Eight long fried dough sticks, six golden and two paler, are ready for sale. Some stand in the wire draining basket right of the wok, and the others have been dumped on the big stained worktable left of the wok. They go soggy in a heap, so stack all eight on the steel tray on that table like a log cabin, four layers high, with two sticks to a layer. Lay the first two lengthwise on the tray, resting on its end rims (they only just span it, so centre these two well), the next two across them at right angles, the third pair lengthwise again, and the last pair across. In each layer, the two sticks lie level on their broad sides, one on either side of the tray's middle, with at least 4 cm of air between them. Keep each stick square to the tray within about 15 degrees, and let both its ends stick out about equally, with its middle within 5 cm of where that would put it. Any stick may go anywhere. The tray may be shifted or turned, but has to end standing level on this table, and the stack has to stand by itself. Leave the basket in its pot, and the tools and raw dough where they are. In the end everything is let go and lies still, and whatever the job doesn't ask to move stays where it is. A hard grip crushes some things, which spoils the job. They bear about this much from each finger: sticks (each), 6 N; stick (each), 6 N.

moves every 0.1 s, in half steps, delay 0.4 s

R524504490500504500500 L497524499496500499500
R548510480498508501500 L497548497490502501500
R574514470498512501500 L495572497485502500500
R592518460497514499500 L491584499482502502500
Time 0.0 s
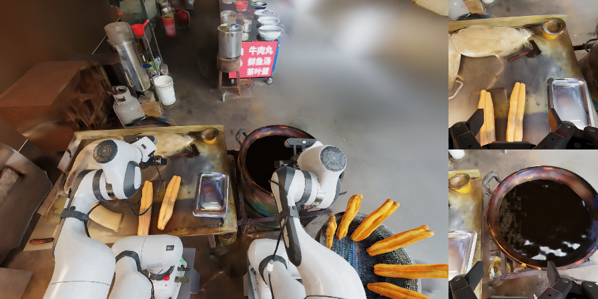C552 R567677364501586551600501495089e542638214 L414680371502587549600500496090e422638220

R596520457497514497500 L488586502482502504500
R594520451495514497500 L485586505482504504500
R591520450495514497500 L480588504482504504500
R591520448495516497500 L478590505480504504500
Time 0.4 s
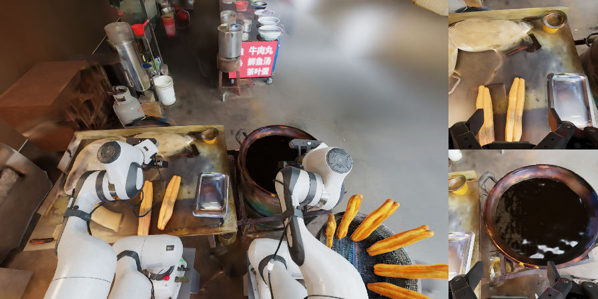C552 R573678363502586551600503491089e541639214 L414687370503589545600499496090e422637221

R574516456497512497500 L478572505485504505500
R573516454494512495500 L476574503483504507500
R575518451494512495500 L476576503483504507500
R584520446495514497500 L475584502483504505500
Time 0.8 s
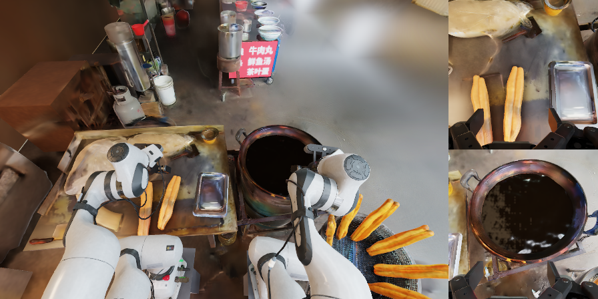C552 R587681357505587549598504483089e537639214 L415700370503593536600498495090e422632226

R572518454495512497500 L476572503485504505500
R573520452493512498500 L475576502485504505500
R574520449492512496500 L475578502483504507500
R583520444492514496500 L475586502482504508500
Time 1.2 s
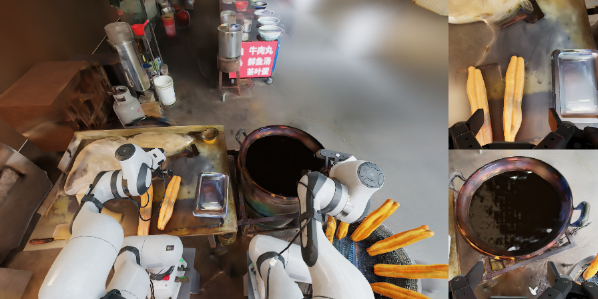C552 R597683352508587548597504476089e534639215 L414711369503596527600498494090e422626233

R573514454495512497500 L478574503485504507500
R577512451495514497500 L478578503483504505500
R580510449494514495500 L478580503483504505500
R587512443494516495500 L475586502481506506500
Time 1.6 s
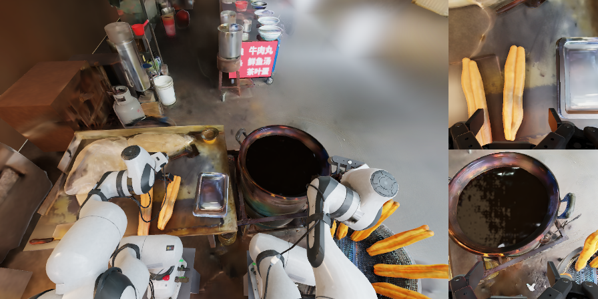C552 R607686345511588546595504469089e531639216 L413722369503598519600498493090e421620242

R575510453494514495500 L476572503485506505500
R576512449494514495500 L477576505483506505500
R577512446494514495500 L477578507483506505500
R583514438494516495500 L478584509481506506500
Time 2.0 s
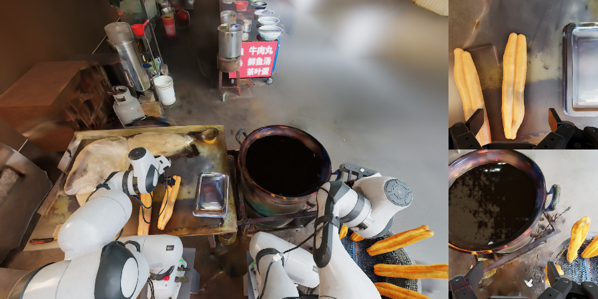C552 R617689338513589544592505462089e529637218 L412734368502599511600499493090e421615254

R573510445494512495500 L480572510483506505500
R572512442494514495500 L480574510483506505500
R573512439492514496500 L481576512483506505500
R577514432492516496500 L482580510482506504500
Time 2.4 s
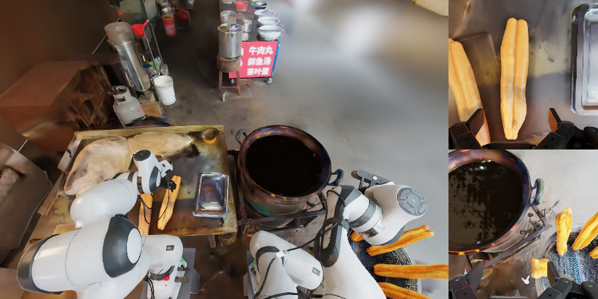C552 R626692330516589542589505455089e528635220 L411746367501600503600499492090e421611268

R567512441494514495500 L484568509485506505500
R566512437494514495500 L485562511487506504500
R566514431492514496500 L487556511489506504500
R570516423492516496500 L487554511489506504500
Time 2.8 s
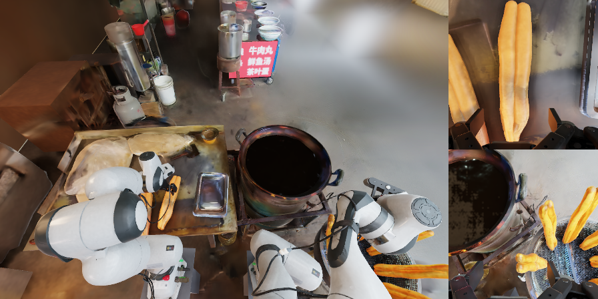C552 R635694322519590539586505449089e528633222 L410757366500600494600499491090e420610283

R561512434492514496500 L488544510490506503500
R560512431492514496500 L490528509494504502500
R561512426492514496500 L490516509
R564514417492516496500 L492506509
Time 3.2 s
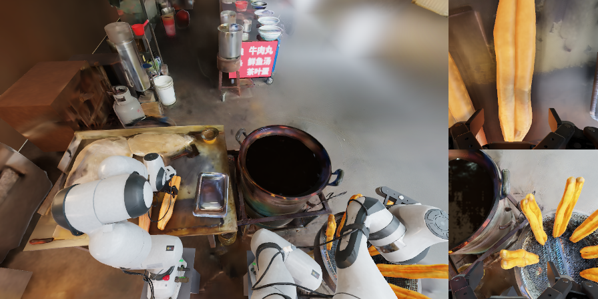C552 R643697313521591537581504442089e528631225 L409766366499599487599499490090e420612297

R555512428492514496500 L494500508
R554514424492514496500 L494498508
R550512427491514497500 L494498506
R548512428491512497500 L495500506
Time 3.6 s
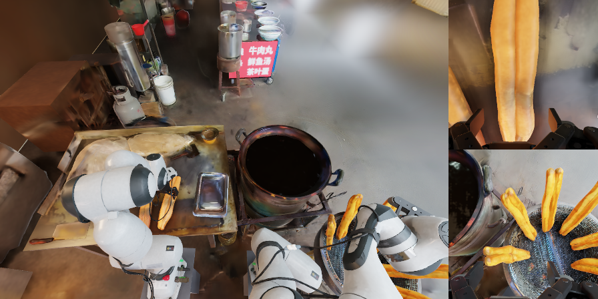C552 R651700304523591534576504436089e528629227 L408771366499599483599500489090e420613304

R543510432493512498500 L497500503
R534506449493508498500
R530504455492506496500
R525502461492506496500
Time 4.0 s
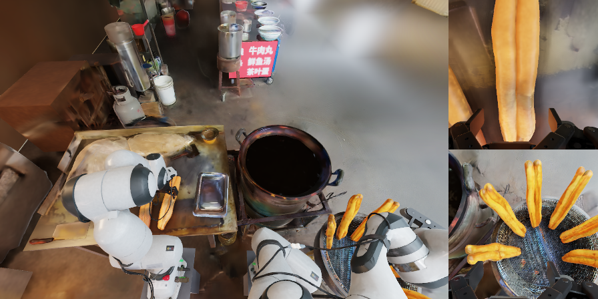C552 R657702294526592530571504430089e529627230 L408770367499599484599500489090e420613304

R524502463494504495500
R523502466494504495500
R521502466494504495500
R519500469494504495500
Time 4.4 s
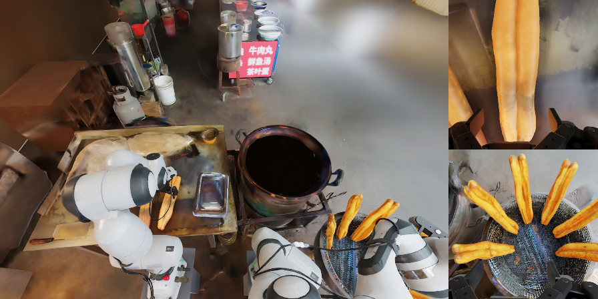C552 R661704287526592528568503426089e531625231 L408770367498599484599500488090e420613304

R518500469492502496500
R518500469492502496500
R517498474494502495500
R514498479494502495500
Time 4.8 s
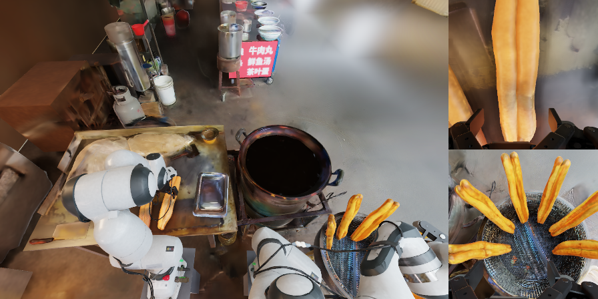C552 R663705284527592527566503425089e532625232 L408770367498599484599500488090e420613304

R512496484494500495500
R510496486494500495500
R510496486494500495500
R510496486494500495500
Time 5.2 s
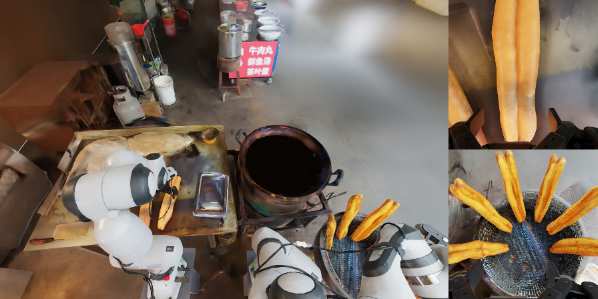C552 R664705281527593526564503423089e532624232 L407770367498599484599500488090e420614304

R507496489
R505498494
hold
hold
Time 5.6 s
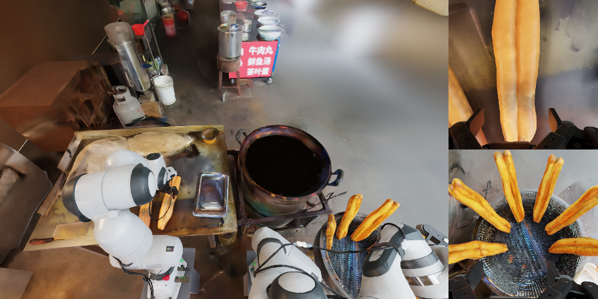C552 R665705280528593525564502423089e532624233 L407770367498599484599500488090e420614304

hold
hold
hold
hold
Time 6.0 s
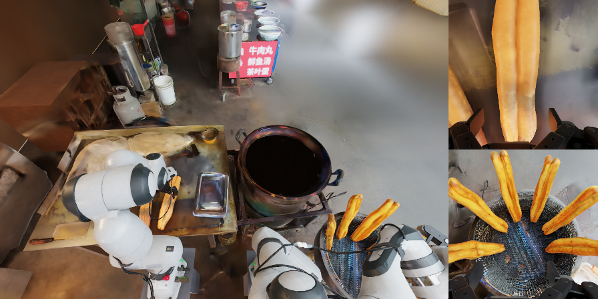C552 R665705279529593524564500423089e532624233 L407770367498599484599500488090e420614304

hold
R499508504503490501500 L501516502
R499518511504482501500 L502530506498500501500
R498532520509470501500 L502544508
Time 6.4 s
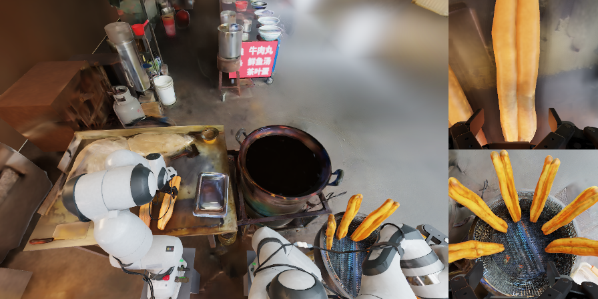C552 R666705279529593524564499423089e532624233 L407770367498599484599500488090e420614305

R497544530513462502500 L504554507
R497552543518454503500 L504554507
R497554551520450504500 L506552506496500499500
R497552556525448505500 L508546506
R496548560527446504500 L511542507
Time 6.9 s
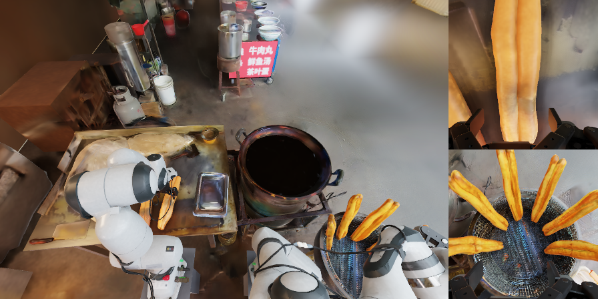C552 R665707279527593525571498430089e534624232 L407774368498599484599500488090e420615308

R494546561527446506500 L511538507
R491544564527446506500 L512534505
R485542566530444507500 L511530503
R481542567530444509500 L511526503
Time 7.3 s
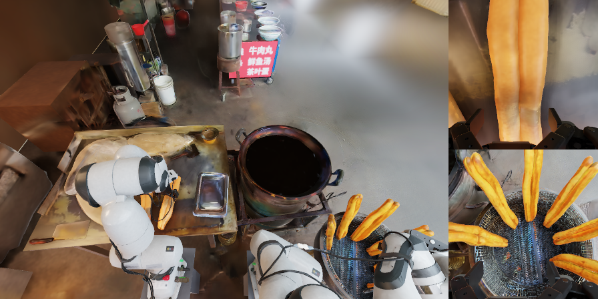C552 R665717282519592534586501450089e541626227 L406781368497598482599501487090e420618316

R479542567533444511500 L511522503
R478542568533444511500 L513520502
R478544568533444511500 L513514502
R477546566533442511500 L513508502
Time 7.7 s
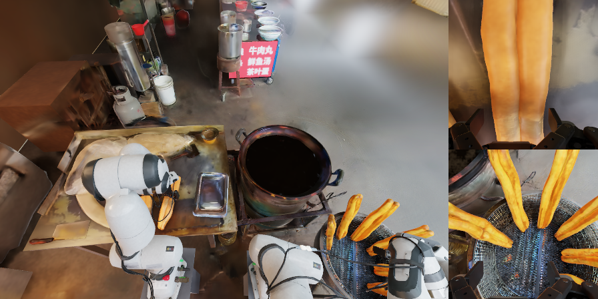C552 R666727286508591541597503475089e552630222 L406786368496598482599502486090e420621321

R476550564531442511500 L513504502501496496500
R478554562528442510500 L513500502501496496500
R477558560528444510500 L513500502501496496481
R477562560526444511500 L513500500501496496481
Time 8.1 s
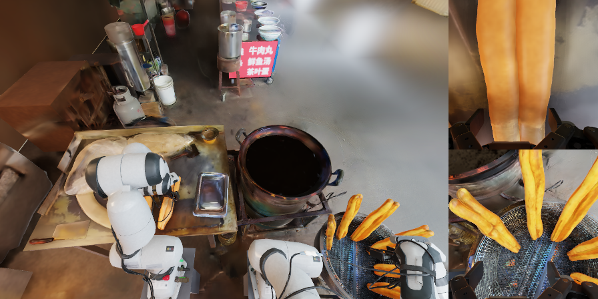C552 R665735291494588548600506503089e563636217 L406788368496598482599502486090e420622324

R474564558526444511500 L511500501501496496481
R474566557526442509500 L506500500
R472568557524442509500 L506500498
R469570556525442511500
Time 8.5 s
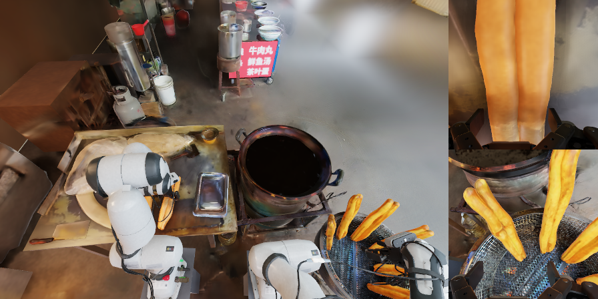C552 R663742296478583551595506531089e575644215 L406789368496598482599502486082e420623324

R467572555523444512500 L503486497
R466574553523446512500 L501472497
R465568549520452510500 L501450497
R464562545518458511500 L501426497
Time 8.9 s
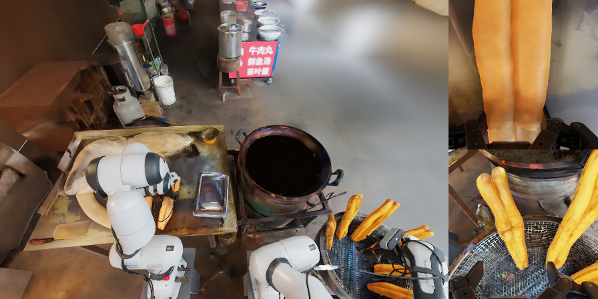C552 R660751300463580548582504557089e586654214 L407789369498598482599500488071e420623324

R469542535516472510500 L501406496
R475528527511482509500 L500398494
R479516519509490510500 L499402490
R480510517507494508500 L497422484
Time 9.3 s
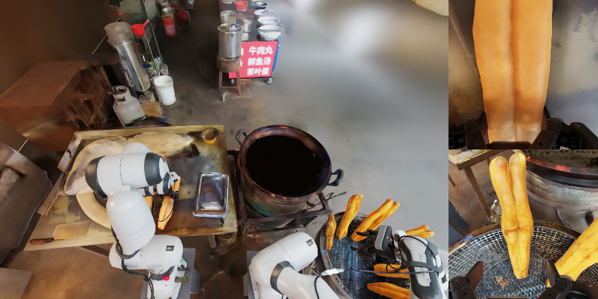C552 R657760304451576541565501576089e597662216 L407787369498598482599500488071e420622323

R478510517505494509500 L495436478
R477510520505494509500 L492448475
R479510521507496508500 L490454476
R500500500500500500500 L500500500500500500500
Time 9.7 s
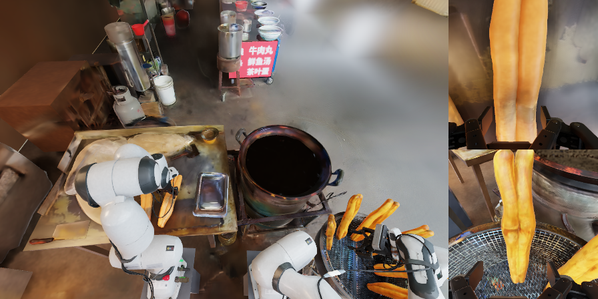C552 R657763306447575540559499581089e600667217 L408777371499598482599499489071e420617314

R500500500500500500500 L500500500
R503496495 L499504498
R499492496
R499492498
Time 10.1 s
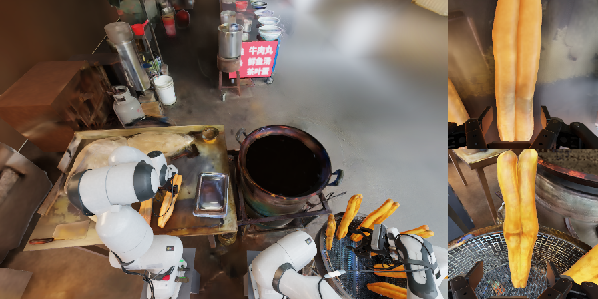C552 R654764307444573539557499582089e601668217 L409771371500599483599498489071e420615308

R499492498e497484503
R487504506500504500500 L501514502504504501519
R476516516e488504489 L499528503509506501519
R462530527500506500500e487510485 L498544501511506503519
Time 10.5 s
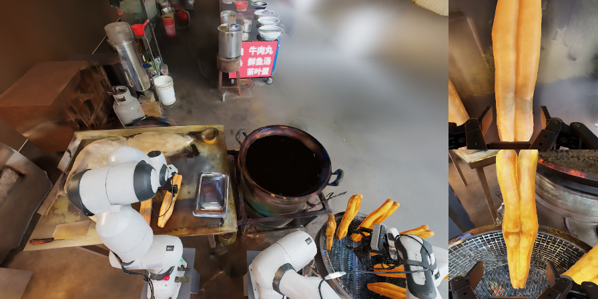C552 R655765307444573540557499582089e601670217 L409771371500598483599498489071e420615308

R452544534502510499500 L497552497511506503506
R451548539502512499500 L496552493507506502500
R453548536502512499500 L496550495504504501500
R457540530502510499500 L497544497
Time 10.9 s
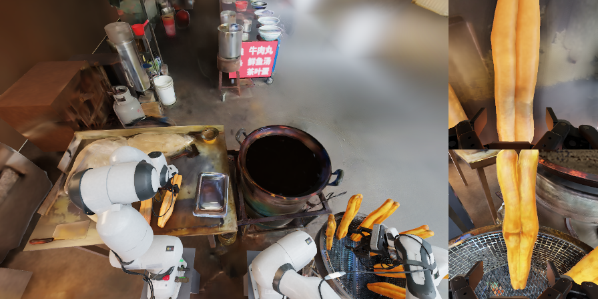C552 R654766307444573539556499583089e601670217 L409773372500599486599499487087e421615310

R464536524499508498500 L497540499
R468530519499508498500 L497536499
R472526517497508499500 L498532501
R477522514497508499500 L499528503
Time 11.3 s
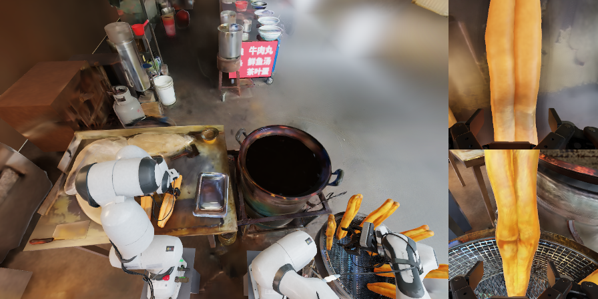C552 R648773312444572541557498582089e601673216 L409780372499600490599500485090e421618316

R480520510497508499500 L500526506
R485514507497508499500 L500522506
R489510506497508499500 L500520506
R490508503497508499500 L500514506
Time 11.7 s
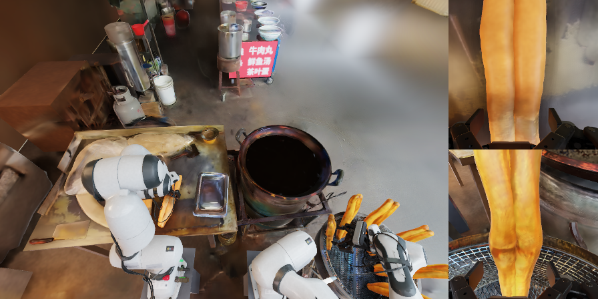C552 R644777315444572541557497582089e601676215 L408786371498600491599500485090e421621321

R492506502497508499500 L500508506
R492506501497508499460 L500504506
R490506501497508499460 L500502506
R489504499497506499460 L499502504
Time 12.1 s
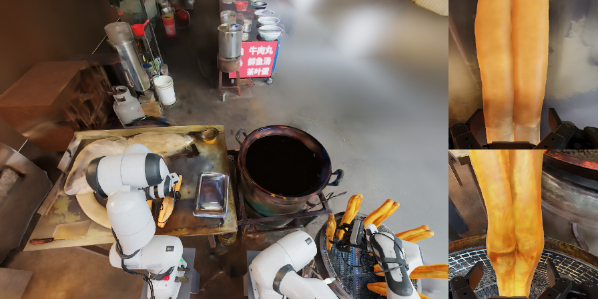C552 R643778316444572542557497582089e601676215 L408789371498600490599501484090e421622324

R491502497498504501475
R496500493498502501491
R496498493
R496498495
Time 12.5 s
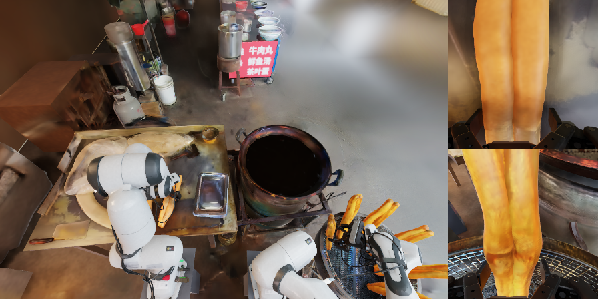C552 R643779317445572543559497581064e601677215 L408790372498600491599500484090e421623325

R497500497
hold
hold
hold
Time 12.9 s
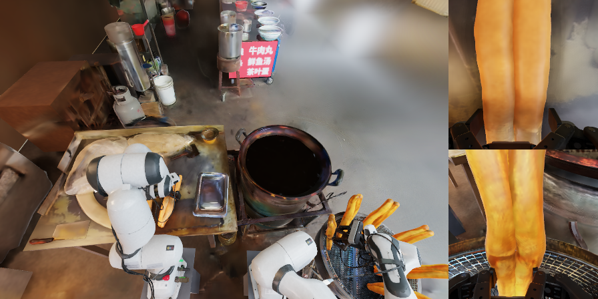C552 R642779317446572544561497580047e600676214 L408790372499600491599500484090e420623325

hold
hold
L500498500500500500481
L500498500500500500481
L500498500500500500481
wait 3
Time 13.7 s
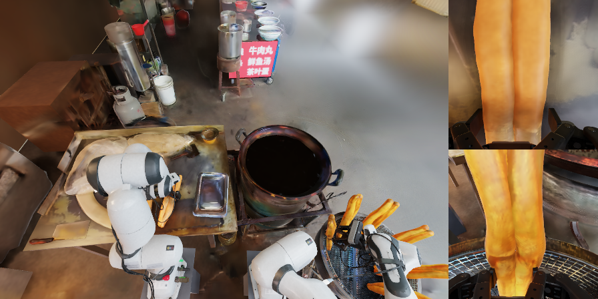C552 R642779317446572543560497580047e600676214 L408790372499600491599500484082e420623325

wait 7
R508486498
R511476494
R516456491500502500500 L499490498
R519438486499502498500 L499482498
R517416482494504494500 L499468498
R514402479491508490500 L499454498
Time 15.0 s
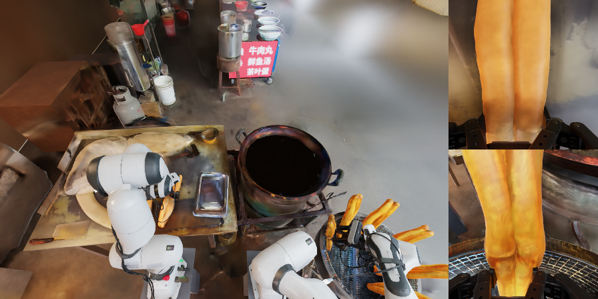C552 R642779316446573542560498580047e600675214 L408790372499600491599500484071e420623325

R502388480485512486500 L501434497
R488380483479516481500 L501418496
R476370484474520479500 L502402493
R470364486471524474500e390378497 L503392491
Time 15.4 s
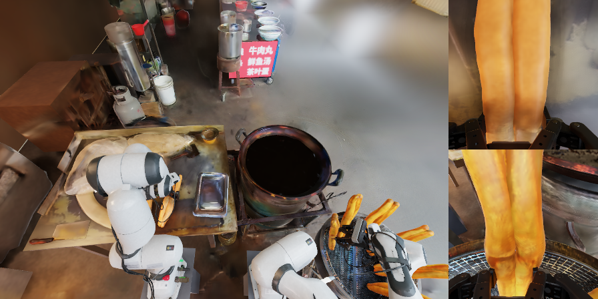C552 R645773316447574542561498579047e599672214 L408789372499600491599500485071e420623324

R470366486470526472500e384378503 L503386484
R472370486469526470500 L500386481
R479404486476520476500 L498416480
R486438488484514482500 L498446480
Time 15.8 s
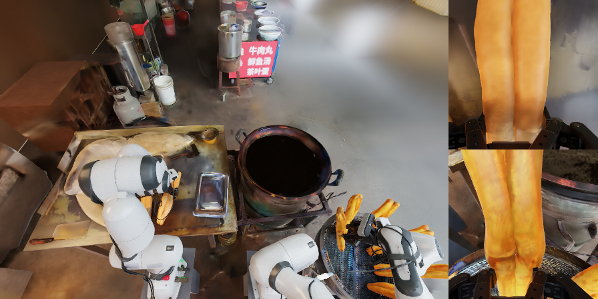C552 R646755315457581539567500574047e591660214 L408780374500600490599499486071e420618317

R493464490490510488500 L496474480500502506500
R498474494498508492500 L496492480498502507500
R502474499500508494500 L495496483498500507500
R502470499502508493500 L494494487498500507500
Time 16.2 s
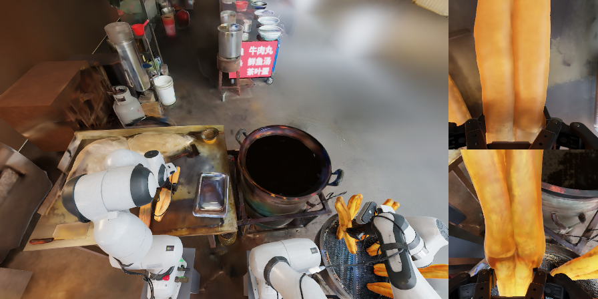C552 R643737315472591529575502566047e577646215 L409767374501600491599497485071e420613303

R502468499500508494500 L495492491
R501470497500506494500 L496492495
R501476497501504496500 L499492496
R501482496 L499494498
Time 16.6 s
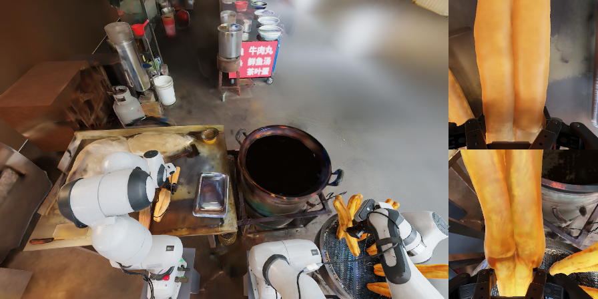C552 R642734314475593525577503564047e574641216 L409766373500600491599498484071e420612300

R501486496 L499496498
R501486496
R501486496
R501488496
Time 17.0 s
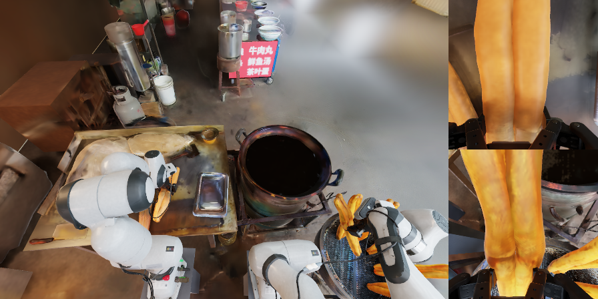C552 R642732314477594525578502563047e572641216 L408765372498600490599500484071e420612299

R499492496
R499496496
hold
hold
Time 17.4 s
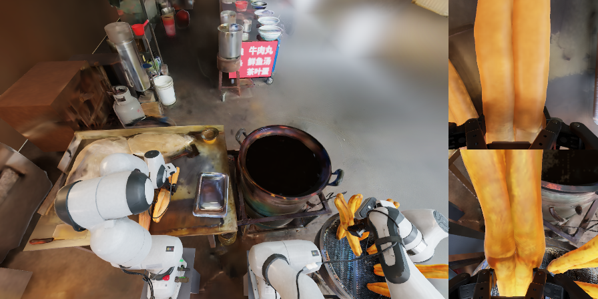C552 R642731314478594526578502562047e572640216 L408764372498600490599500484071e420612298

hold
hold
hold
hold
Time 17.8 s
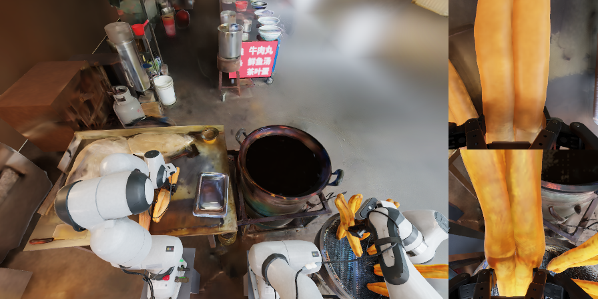C552 R642730313478594526579501561047e570640216 L408764372498600490599500484071e420612298

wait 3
R485500519497502497500
R470500537492504494500
R451500557489508493500
R440500567484510490500
R442502562482512491500
R444504562482512491500
R445504564482512491500
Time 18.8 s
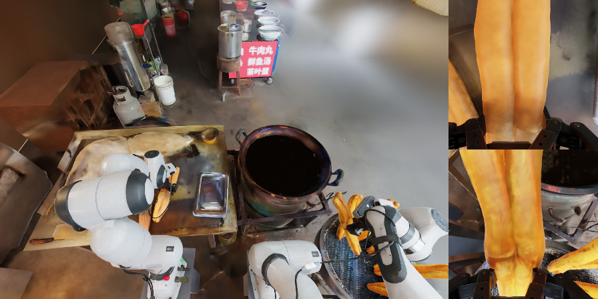C552 R639730316479595525579501561047e570639217 L408764372498600490599500484071e420612298

R444502568482514491500
R458500553487510492500
R458500553487510492500
R455500556487512492500
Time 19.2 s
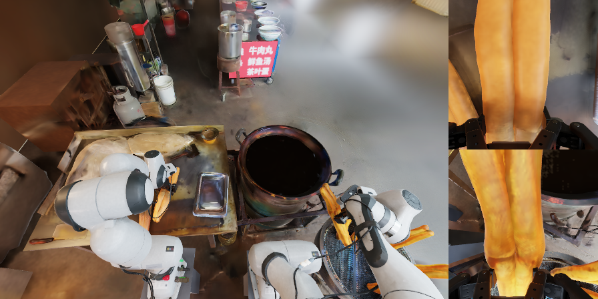C552 R630729326484597519582502558047e569634221 L408764372498600490599500484071e420612298

R447498565487514492500
R459498555489510493500
R457498556489510491500
R453498557487512492500
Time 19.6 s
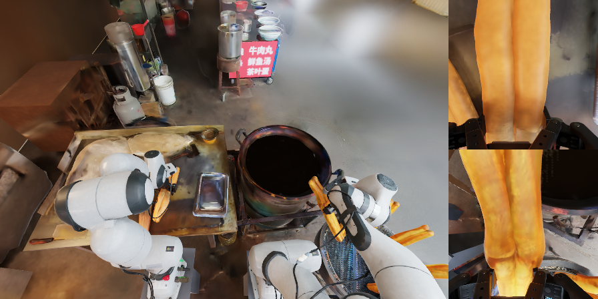C552 R621730335489599512584503554047e570629228 L408764372498600490599500484071e420612298

R445498564486514490500
R456496554489510493500
R455498556489510491500
R456496558489512491500
